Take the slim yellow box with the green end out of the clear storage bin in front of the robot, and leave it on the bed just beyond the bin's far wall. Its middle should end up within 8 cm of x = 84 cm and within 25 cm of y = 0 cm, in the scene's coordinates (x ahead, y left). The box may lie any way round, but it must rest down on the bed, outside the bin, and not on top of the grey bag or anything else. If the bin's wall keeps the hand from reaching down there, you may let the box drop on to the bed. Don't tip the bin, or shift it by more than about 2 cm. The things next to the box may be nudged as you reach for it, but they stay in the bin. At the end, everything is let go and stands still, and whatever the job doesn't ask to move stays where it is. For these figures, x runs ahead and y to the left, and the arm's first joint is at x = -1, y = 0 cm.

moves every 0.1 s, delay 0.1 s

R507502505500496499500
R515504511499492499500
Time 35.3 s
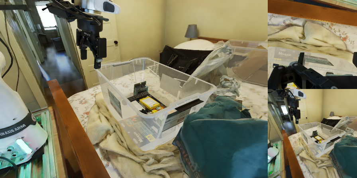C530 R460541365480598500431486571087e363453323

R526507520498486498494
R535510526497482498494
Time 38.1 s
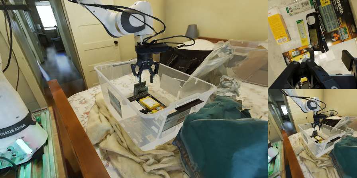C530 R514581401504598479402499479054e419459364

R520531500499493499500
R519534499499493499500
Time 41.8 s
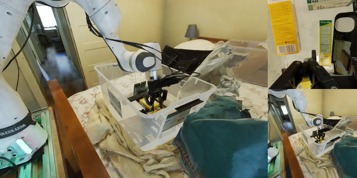C530 R529621397510597478408500460048e441480375

R506520495
R505515497
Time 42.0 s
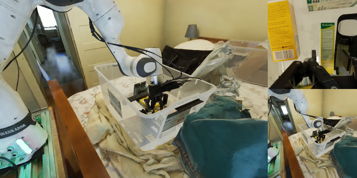C530 R529626396509597478408500460048e444483375

R505511497
R504510497
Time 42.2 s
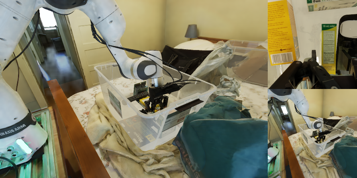C530 R530628395509597478408500460048e445485375

R504510496
R503509497
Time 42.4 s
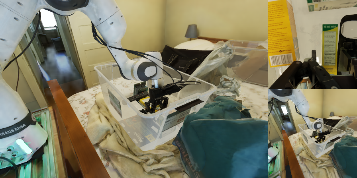C530 R530630395510597478408500460048e445486376

R503509497
R503509497
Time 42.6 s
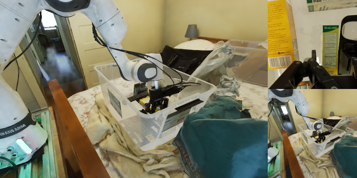C530 R530631394509597478408500460048e446487376

R504508497
R502507497499500500460
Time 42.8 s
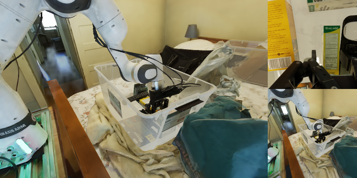C530 R531632394510597478409500460048e446487376

R501505497499500500460
R500504497499500500460
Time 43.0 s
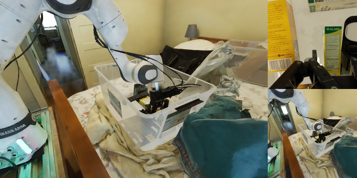C530 R531633394510597478409500460041e447488376

R501502498499500500463
R502500499500500500472
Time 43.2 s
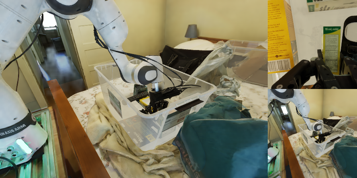C530 R531634394510597478409500459024e447488376

R502500499500500500480
R502500499500500500480
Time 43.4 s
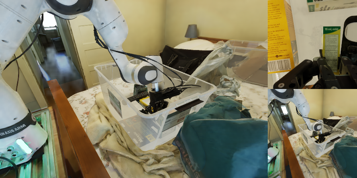C530 R531634394510597478409500459021e447488376

R502500499500500500480
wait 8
R499487499
R499475499
R499452502
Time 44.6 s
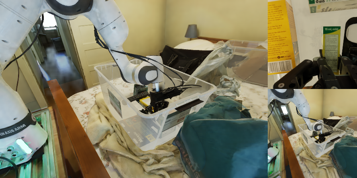C530 R532633393510597478409500459021e447488376

R497431504
R494423508499494500490
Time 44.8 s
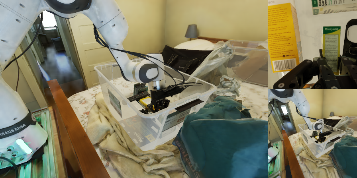C530 R533629394511597478409501459021e446486375

R490424513499487500490
R485426520499480500490
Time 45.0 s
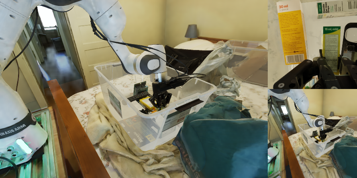C530 R535618395512597479410502456021e443481373

R481428524499476500490
R481427527498474500490
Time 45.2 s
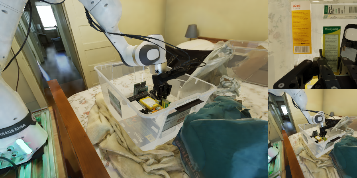C530 R536608399515597480415503447021e439476371

R481425527498474500490
R482424527498473500490
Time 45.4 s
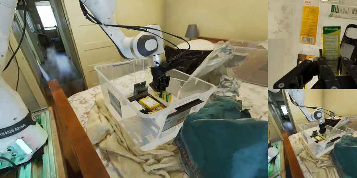C530 R536598404519597482423503436021e435471370

R483424527498473500490
R486428527498473499490
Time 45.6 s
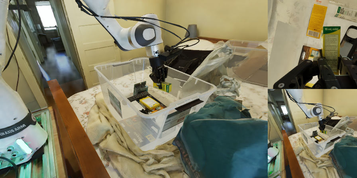C530 R535587409522596484432503426021e431467368

R489432527499473499490
R495440530499473499490
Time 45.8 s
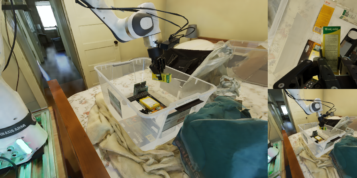C530 R534576414525596487444504417021e427463366

R500447533499473499490
R507459536499476499490
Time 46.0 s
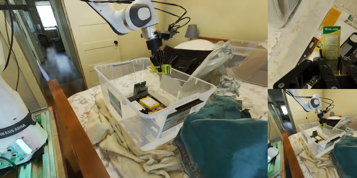C530 R535567419528595490456504410021e424461364

R511469538500480500490
R514477540501482500490
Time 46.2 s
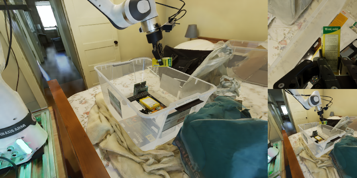C530 R536561424531595493468504405021e423461364

R511486532501488501490
R515493534501488501490
